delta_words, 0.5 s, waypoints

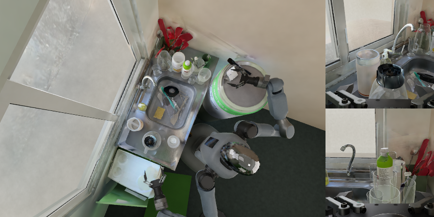R 451 1187 383, -93 24 28, 29 1 96, 103. L -85 1160 -239, -27 37 89, 96 0 29, 103. Camera 1454, -1 99 13, 100 1 0

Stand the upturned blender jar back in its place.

done
